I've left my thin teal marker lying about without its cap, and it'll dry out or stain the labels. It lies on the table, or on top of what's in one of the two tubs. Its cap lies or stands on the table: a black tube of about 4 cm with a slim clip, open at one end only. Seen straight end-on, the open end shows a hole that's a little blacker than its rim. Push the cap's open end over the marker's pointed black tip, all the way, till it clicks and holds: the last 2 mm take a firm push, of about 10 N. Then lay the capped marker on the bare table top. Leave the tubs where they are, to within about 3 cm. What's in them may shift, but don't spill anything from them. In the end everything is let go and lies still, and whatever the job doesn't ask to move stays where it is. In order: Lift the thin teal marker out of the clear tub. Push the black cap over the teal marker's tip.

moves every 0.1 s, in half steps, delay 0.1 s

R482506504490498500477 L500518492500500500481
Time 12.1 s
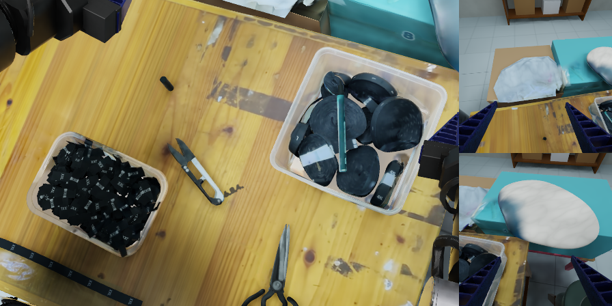C573 R538682302520558579597499477104e503646187 L434648342541555573586502450104e383647246

R466510506480498501477 L500538484498500500481
R442504518474494502466e529502553 L498558474496498501470e460498460
R432504518470494503476e540498567 L499564469496498501479e447494457
R431504520469492501466 L498568466497500503471
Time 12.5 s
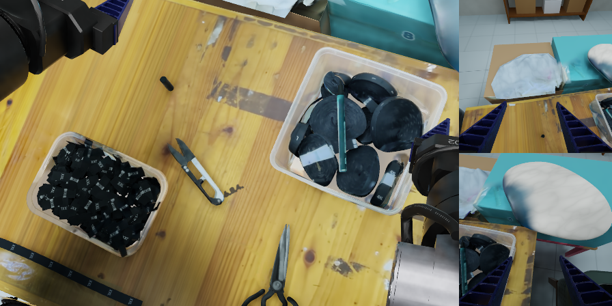C573 R530684303518571568598496479065e505646195 L434656339540555573587501451071e379647240

R428506519470492503476 L499566467496500501480
R456502514482494502488e529488553 L499542478496500501490e465490483
R456502512480494503500e536482557 L499542478e458488489
R447510508469494501500 L500552475499500502500
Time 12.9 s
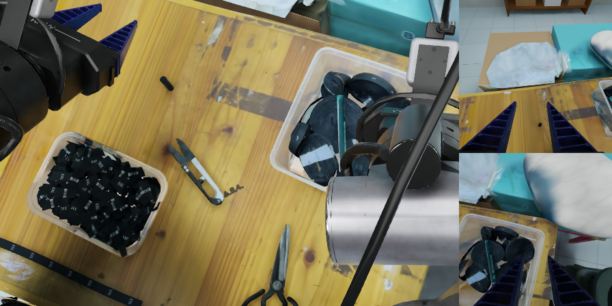C573 R518686305513583554599495484036e509645209 L434666334540557572587501451047e373646233

R453500517484494502500 L498546476
R460506511482496502500e515476556 L499542480e478490487
R448514506470494503500e515464581 L500554475498498500500e473488482
R444510515468490503500 L498572466495500503500
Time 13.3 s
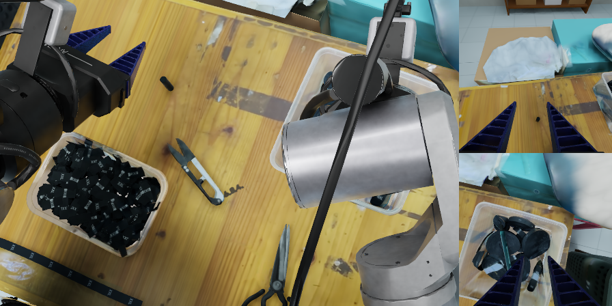C573 R507688307509592539599495488036e511641223 L434676330539558572588501452047e369644228

R447516512466492506500 L501566467
R471510507480496503500 L497542480
R483510506484498502500e516466541 L498536484496498501500
R484518502480496503500e519460547 L501536487e490496500
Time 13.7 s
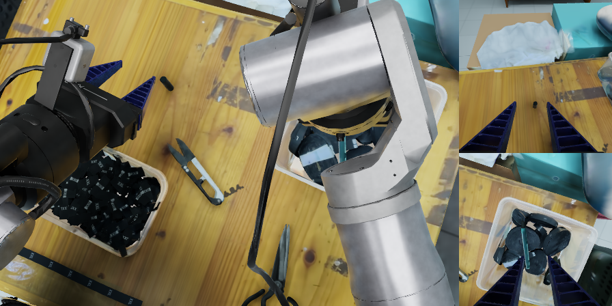C573 R498690309504598521600497494036e508633237 L433687325538559571588501452047e367643224

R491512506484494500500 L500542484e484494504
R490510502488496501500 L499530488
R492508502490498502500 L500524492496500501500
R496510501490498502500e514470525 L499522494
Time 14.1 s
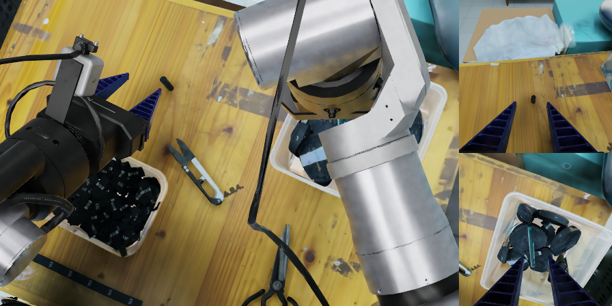C573 R495693309503599510600498498036e509627245 L433693323537560571588501453047e366642223

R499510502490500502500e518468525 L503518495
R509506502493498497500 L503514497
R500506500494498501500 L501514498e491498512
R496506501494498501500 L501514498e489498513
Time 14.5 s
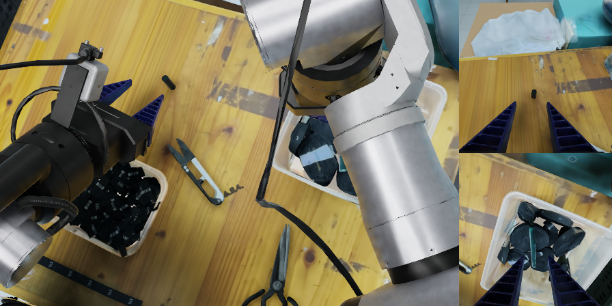C573 R495695309501600504600499499036e510622249 L433697322537561570588500453047e367642223

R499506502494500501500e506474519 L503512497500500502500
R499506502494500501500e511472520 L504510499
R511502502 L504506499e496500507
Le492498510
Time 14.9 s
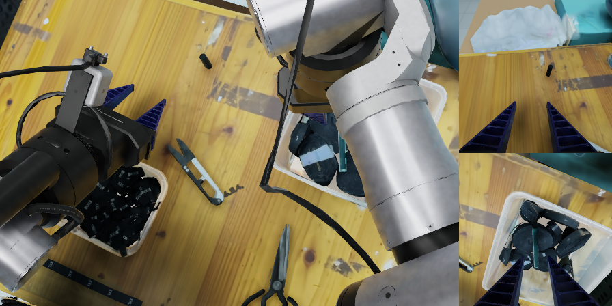C573 R494696309499600500600501500036e511618252 L433699322536561570589500454047e366642224

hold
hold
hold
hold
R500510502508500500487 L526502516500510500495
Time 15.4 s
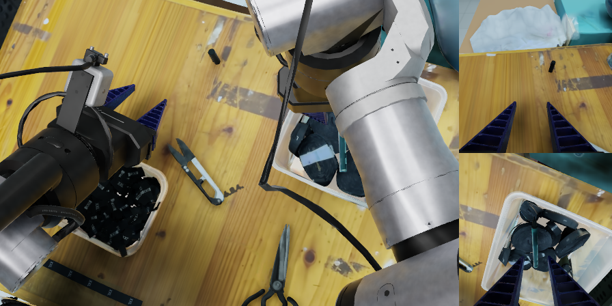C573 R494696309500600499600500500036e511618252 L433699322536561570589500454047e365642226

R499518502515500501487 L550506531500520500495
R497518497510498500493 L544502529500518500500
R496516501510498500500e525508482 L544508529500518500491
R499516502513500501500e528508481 L548514530500518500491
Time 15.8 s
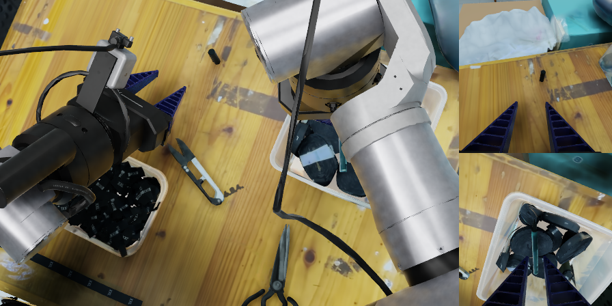C573 R494699310500600507600500500024e514622248 L441701327544562565583500444041e364643236

R503518497510498500500 L544510531502516500495
R498512499506498501500 L526506516500510500500
R498508499 L516510517500504502491
R500508500 L517514519500500500491
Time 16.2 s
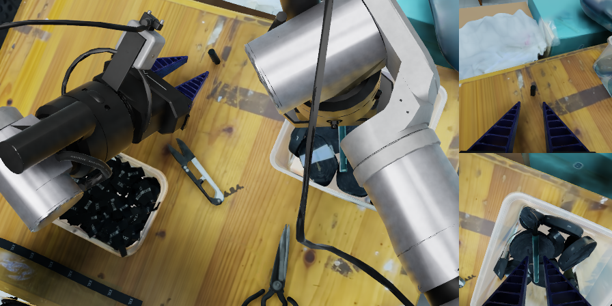C573 R494701310500599514600500500023e517623245 L448703332550562561577501436031e366643247

R500510500 L518514516500500498495
R500510498 L515512513
R498508499e507490504 L512510509
R500506498e510490506 L510506508
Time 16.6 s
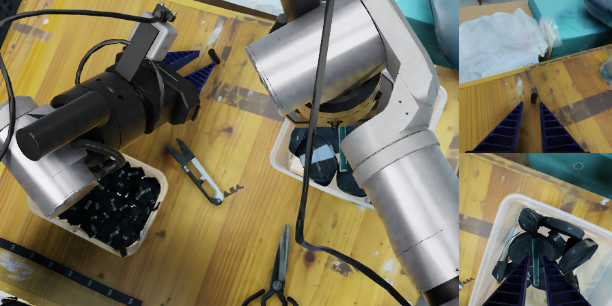C573 R493703310499599514600501500023e517623245 L451705335550561561577500437027e369643250

R507502503 L510506506
R502504501 L510506506
R500504502 L512506506
R500506500 L510506506
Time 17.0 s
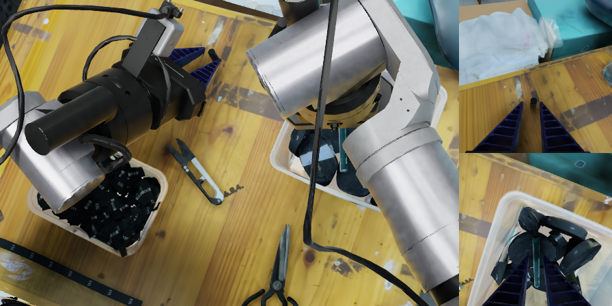C573 R494703310499599513600501500023e518622246 L452707337550562561577500437027e371643252

R500504500 L507502503
hold
hold
hold
